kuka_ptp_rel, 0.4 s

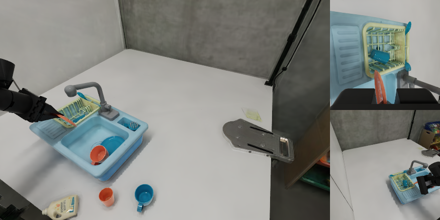R joints 23 110 65 -6 9 -66, 451 121 191, 64 10 -76, 77 -12 63, 4. Camera 226 -376 576, 69 33 -65, 44 -90 1

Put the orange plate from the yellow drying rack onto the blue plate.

PTP_REL {A1 -7.41, A2 0.62, A3 -8.63, A4 11.46, A5 -4.80, A6 -5.85}
GRIP(0.1)
